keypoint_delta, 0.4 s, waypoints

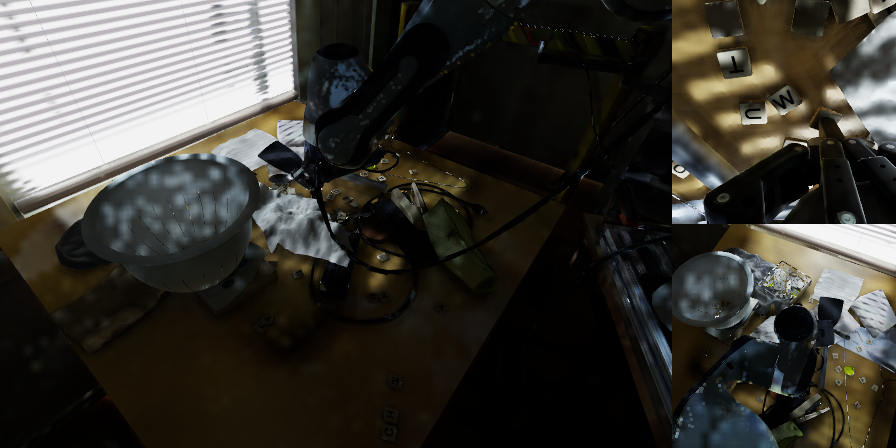R -44 525 707, -14 97 19, -83 -2 -56, 0. Camera 542, 1 66 75, 100 -1 0

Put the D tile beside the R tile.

R494482504540502506486502479
